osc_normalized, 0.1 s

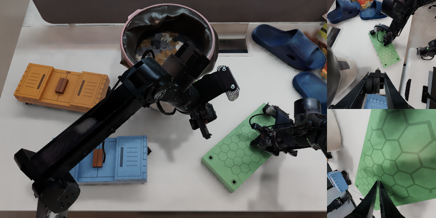R 296 -255 55, 17 50 -85, -30 -79 -53, 0. L 300 -96 256, 12 -55 -83, -96 -28 5, 28. Camera 3 -4 855, 45 2 -89, 2 -100 -2

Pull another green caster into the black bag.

[0.000, 0.000, 0.000, 0.000, 0.000, 0.000, 1.00, 0.122, 0.098, 0.141, -0.101, -0.041, 0.136, 1.00]
